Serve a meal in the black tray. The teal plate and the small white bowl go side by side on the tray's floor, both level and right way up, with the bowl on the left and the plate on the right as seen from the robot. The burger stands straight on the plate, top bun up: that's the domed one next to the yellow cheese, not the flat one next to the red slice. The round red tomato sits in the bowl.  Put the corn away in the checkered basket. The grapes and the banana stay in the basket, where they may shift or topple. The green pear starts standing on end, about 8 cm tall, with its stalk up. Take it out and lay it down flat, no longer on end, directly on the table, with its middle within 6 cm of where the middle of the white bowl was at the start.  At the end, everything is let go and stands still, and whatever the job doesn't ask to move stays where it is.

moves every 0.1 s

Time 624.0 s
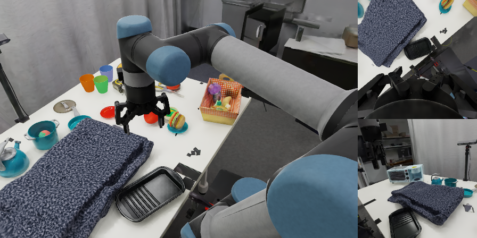C539 R476630402500600498595500531085

R498500511
R496502543501502501500
R497506588501504501500
R507513631502505501500
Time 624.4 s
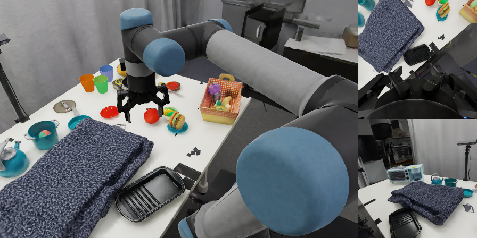C539 R475631421499600499596501528085

R526523660502506501500
R525519610502504501500
R543526613502505500500
R561534617502504500500
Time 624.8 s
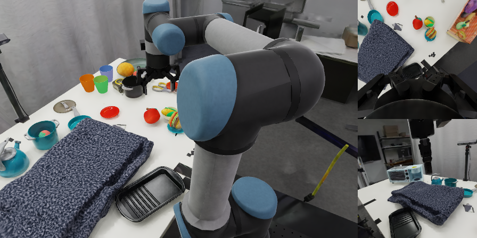C539 R486638466498600502597501523085

R557532604502504500500
R562533584501503500500
R560530568501503499500
R563532569501503499500
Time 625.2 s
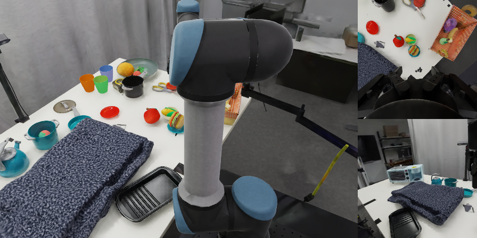C539 R510650499499600505598500519085

R531517530
R509506506
R501502500
R501502499
R501502499
R501502499
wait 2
R500502499499501500500
R500503500500503500500
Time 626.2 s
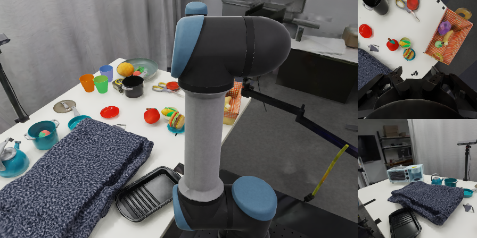C539 R515653504499600505598500517085

R500504500500506501500
R499506501501509501500
R498508501500512501500
R497510502500514501500
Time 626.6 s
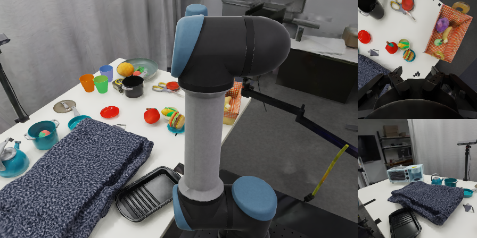C539 R514655504499600506600501506085

R496512502500517502500
R495513502500519502500
R495515501500521503500
R495516501500523503500
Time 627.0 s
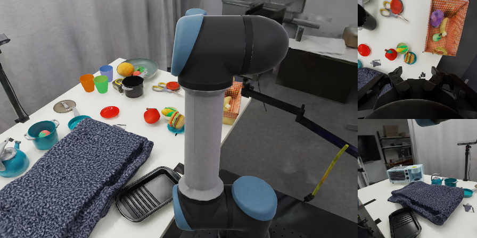C539 R513659505497600506598504482085

R494518501501524503500
R494519501500526503500
R493519501500527503500
R493520500500529504500
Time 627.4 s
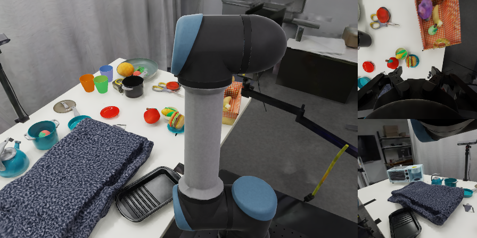C539 R512665506496600508587507451085

R493520500500529504500
R493520499500530504500
R493520499499530504500
R493520499499530504500
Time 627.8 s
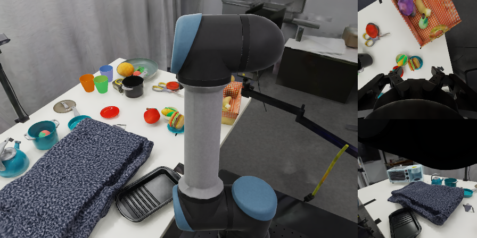C539 R510672506495599510562511422085

R493520498499530505500
R493520498499530505500
R492520497499530505500
R493519497499529504500
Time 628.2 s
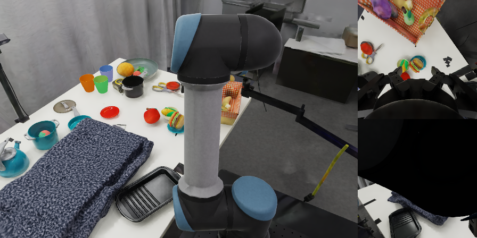C539 R508679506493599511528513405085

R493518497499528504500
R493517497499526505500
R493516497499525505500
R493515496499524505500
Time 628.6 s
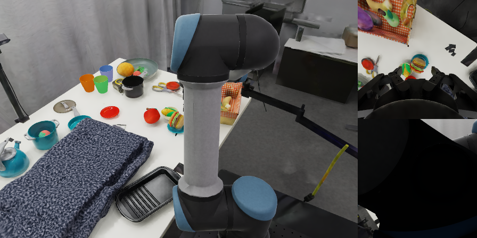C539 R507684505491599513495513401085

R494514496498523504500
R494513496498520504500
R495512496498518503500
R495511496499516503500
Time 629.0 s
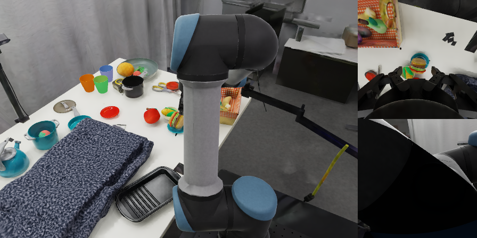C539 R506688504490599514470510405085

R496509497499514502500
R496507497499510502500
R496505498499507502500
R497504498500504501500
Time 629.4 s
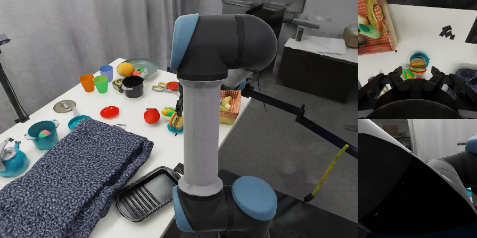C539 R505690503489598514458508410085

R498503498
R499502498
R498501498
R498501499
R498501499
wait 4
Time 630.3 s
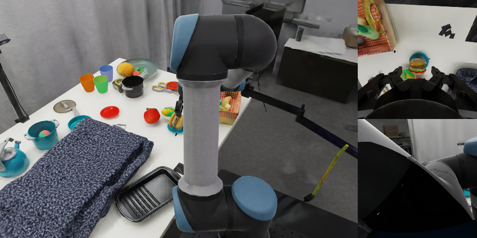C539 R504691503490598514457509410085

R499505499
R499510498
R499515499503500503500
R499515500506500505500
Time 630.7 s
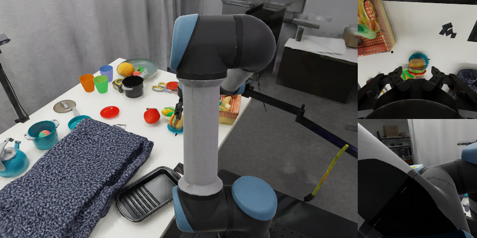C539 R504695503488598516457510410085

R498515501512499509500
R498515502515499511500
R499515503517499513500
R499514504517499513500
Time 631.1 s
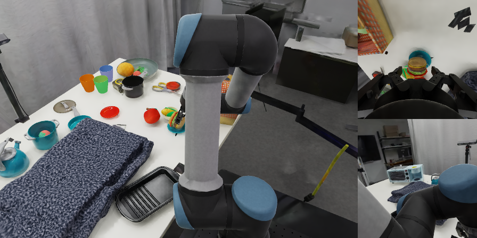C539 R503700503475591534456520413085

R499513504515499511500
R499513504512499509500
R499514505506500505500
R499515505
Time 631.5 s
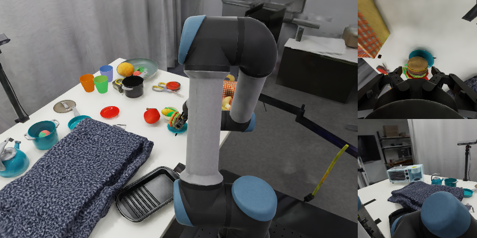C539 R502705505466582545454527415085

R499514505
R499512505
R499508505
R499506504
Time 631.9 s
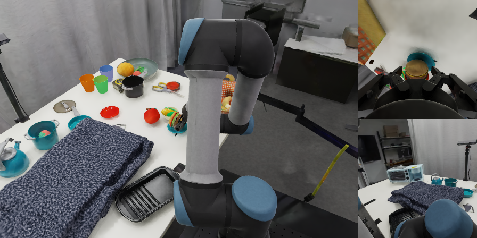C539 R501709506466583545454527415085

R500503503500500499460
R500501503500500499460
R500499503500500500460
R500498503501500500460
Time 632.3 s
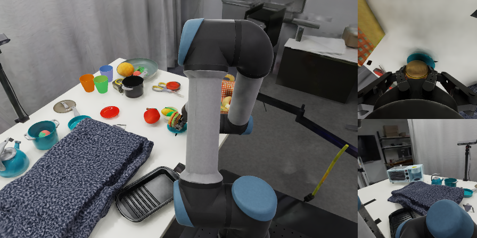C539 R501710506466583544454527415059

R500498502501500500460
R501498502501500500460
R501495500503496497460
R501490500506493494490
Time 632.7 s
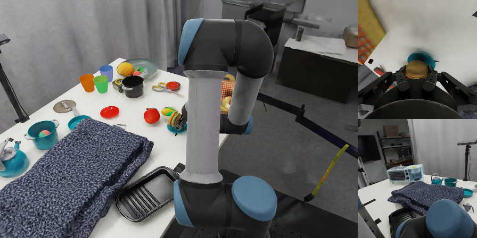C539 R501709506467583545457529415059

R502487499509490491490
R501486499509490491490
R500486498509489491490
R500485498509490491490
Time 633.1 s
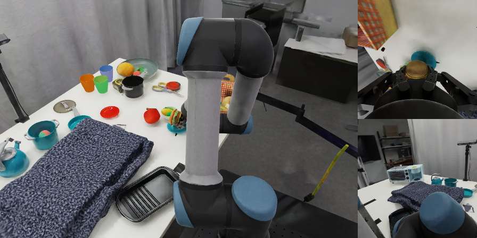C539 R501704506470581550472542414059

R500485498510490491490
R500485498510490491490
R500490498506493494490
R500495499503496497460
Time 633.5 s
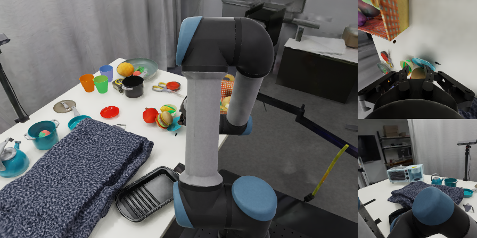C539 R502701505472579554485552416041

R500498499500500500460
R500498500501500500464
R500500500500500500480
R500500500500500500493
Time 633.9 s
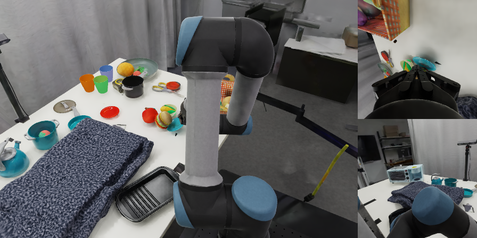C539 R502700505472579555485553416001

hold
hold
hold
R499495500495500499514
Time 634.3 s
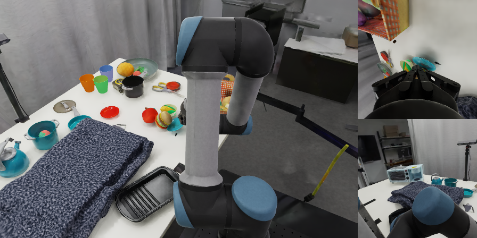C539 R502701505472579554485552416001

R498490500490499498513
R496484501486499496527
R495484501486498496516
R492485502486498496528
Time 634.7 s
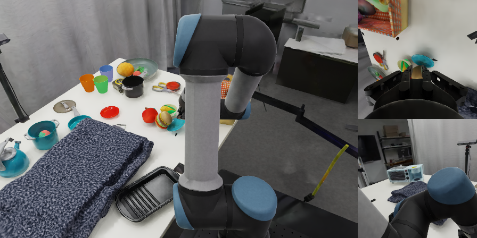C539 R500697505474588539488537408027

R491486502486498497517
R489487503487499496526
R488488503488499496514
R489491503490499497522
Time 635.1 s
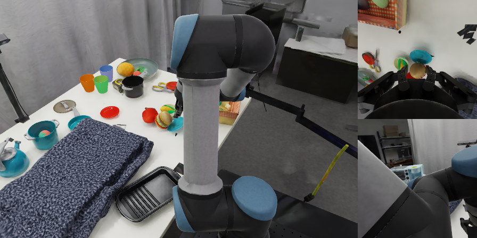C539 R497693505478595523491522403054

R490493503492499498511
R492495503494499499510
R493497503495500499500
R494498502496500499510
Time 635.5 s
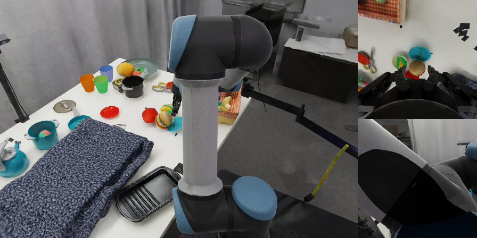C539 R494691506479597516492514401065

R494499502496500499510
R494499501496499499510
R495499502496500499500
R496499501496500499500
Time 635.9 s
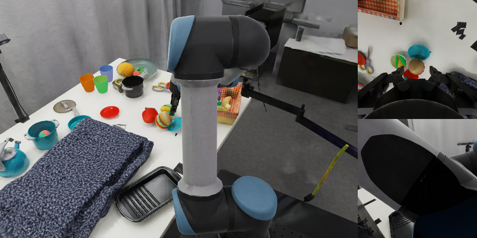C539 R492691506480597511493510401074

R496499502497500499500
R496499501
R496500501498500499510
R497500501498500499510
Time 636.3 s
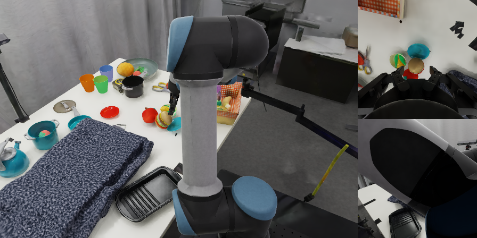C539 R491690506481598508493507400079

R497500502497500499510
R497499502
R497500501497500500500
R497500501
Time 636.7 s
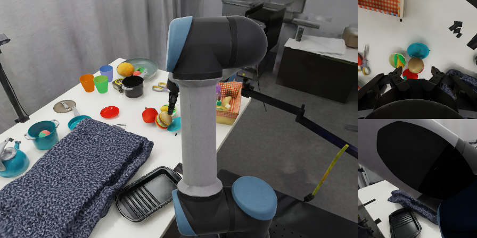C539 R491690507482598505493504400085

R497500501497499500500
R496499501
R496499501498499499500
R496500501498500499500
